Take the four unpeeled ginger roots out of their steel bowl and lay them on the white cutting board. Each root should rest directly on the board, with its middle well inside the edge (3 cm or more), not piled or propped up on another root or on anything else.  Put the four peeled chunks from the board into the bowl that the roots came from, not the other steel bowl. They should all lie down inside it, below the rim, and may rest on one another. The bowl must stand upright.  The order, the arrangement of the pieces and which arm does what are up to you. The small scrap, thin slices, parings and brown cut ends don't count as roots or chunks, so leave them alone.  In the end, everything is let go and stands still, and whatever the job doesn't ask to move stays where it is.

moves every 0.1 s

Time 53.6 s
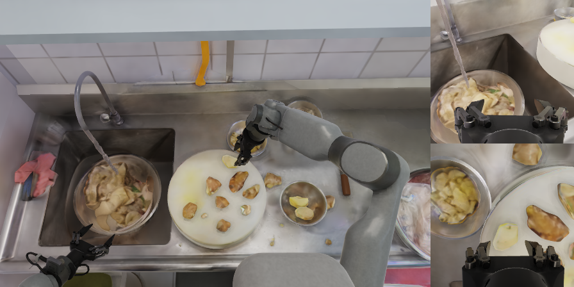C563 R512786381471596501498501400065e583666320 L397785314531560574592502460089e425761191

R489527501499507489500
R489527499499503493500e480517510
R492523498e493518508
R497513500
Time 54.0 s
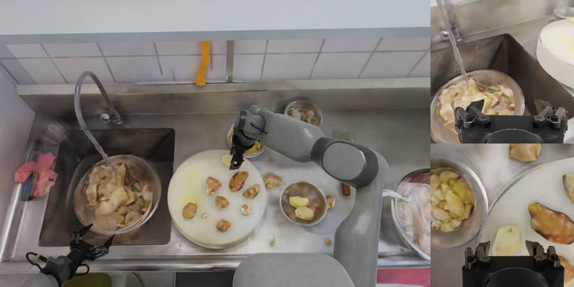C563 R509795380479598501494500400066e576670323 L397785314531560574592502460089e425761191

R499504500
hold
hold
hold
R500499501501501500460
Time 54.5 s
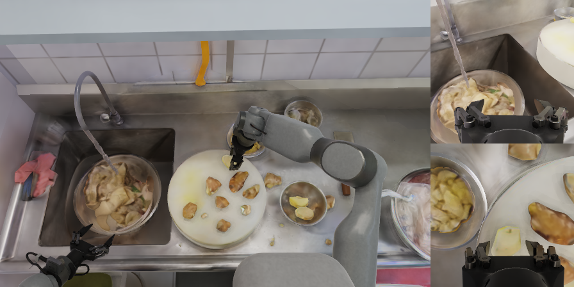C563 R508796380479598502493500400061e576671323 L397785314531560574592502460089e425761191

R500499501501500500460
R500499499500500500460
R500499501500500500460
R500499501500500500460
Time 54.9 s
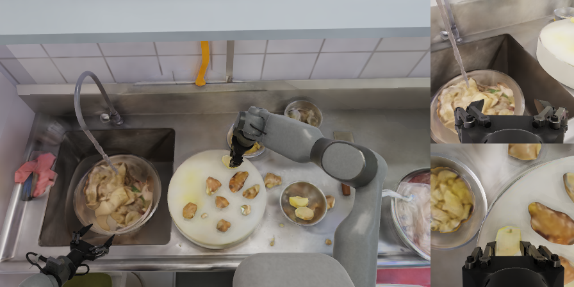C563 R508796380479598502493500400042e576671323 L397785314531560574592502460089e425761191

R500500500500500500460
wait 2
R502485499
R504470497
R523465487501497499490
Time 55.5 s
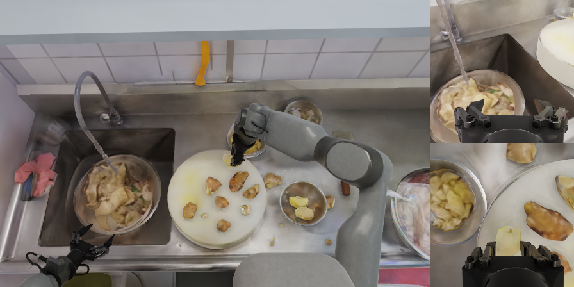C563 R510789379479598501495500400042e579666321 L397785314531560574592502460089e425761191

R541469474501495499490
R556484465500495499490
R560495462500495499490
R562503459499496499490
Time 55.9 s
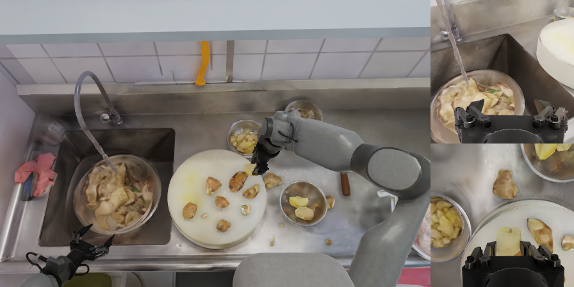C563 R531784365481598500504501400042e595656311 L397785314531560574592502460089e425761191

R560504459499496499490
R560505461500496499490e540487466
R559504460500495500490e538488463
R560505460499495499490
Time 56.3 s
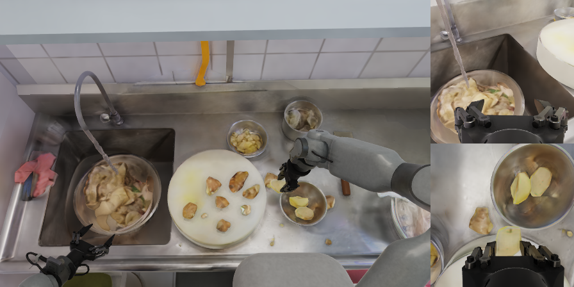C563 R555786350483599499512501401042e611652298 L397785314531560574592502460089e425761191

R559507460499496499490
R554518462500496500490
R549527464500497500490
R532536474
